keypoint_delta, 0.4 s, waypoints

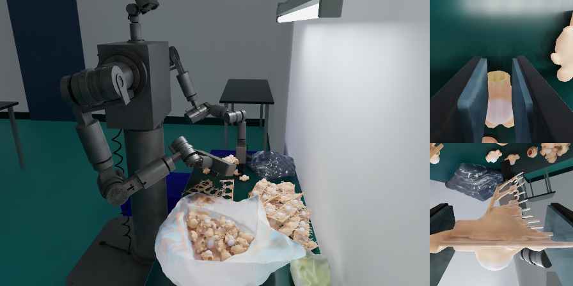R 33 522 1190, 37 40 84, -86 -20 47, 56. L 130 683 1478, 1 100 -1, -11 -1 -99, 14. Camera 715, 0 34 94, 100 0 0

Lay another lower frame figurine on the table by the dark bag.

R501497501464492520534508482 L501500501496499478500501518
